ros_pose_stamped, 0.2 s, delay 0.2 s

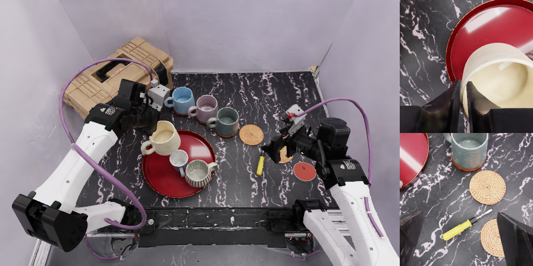R 232 -208 207, 69 60 -41, 66 -75 0, 90. L 280 198 218, 54 -25 -80, -50 -86 -7, 6. Camera -126 22 852, 51 2 -86, 0 -100 -3
right_pose: {position: {x: 0.2321, y: -0.2078, z: 0.2070}, orientation: {x: -0.787, y: -0.294, z: -0.507, w: 0.190}}
right_gripper: {position: 0.0904}
left_pose: {position: {x: 0.2796, y: 0.1985, z: 0.2179}, orientation: {x: 0.913, y: -0.256, z: 0.313, w: 0.052}}
left_gripper: {position: 0.0061}

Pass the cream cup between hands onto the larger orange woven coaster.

right_pose: {position: {x: 0.2399, y: -0.1823, z: 0.2143}, orientation: {x: -0.775, y: -0.298, z: -0.519, w: 0.202}}
right_gripper: {position: 0.0913}
left_pose: {position: {x: 0.3005, y: 0.1483, z: 0.2222}, orientation: {x: 0.904, y: -0.278, z: 0.320, w: 0.055}}
left_gripper: {position: 0.0000}
